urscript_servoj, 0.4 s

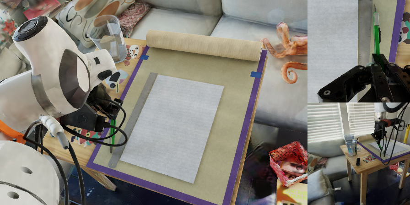R joints 18 -9 -1 -122 -6 115 33, 500 130 99, 6 -6 -100, 23 97 -5, 7. Camera 151 -179 724, 51 26 -82, 13 -97 -22
servoj([0.3153, -0.1501, -0.0230, -2.1285, -0.1086, 2.0094, 0.5804])
rq_move(234)

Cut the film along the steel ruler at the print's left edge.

servoj([0.3090, -0.0998, -0.0312, -2.0773, -0.1044, 1.9983, 0.5622])
rq_move(255)
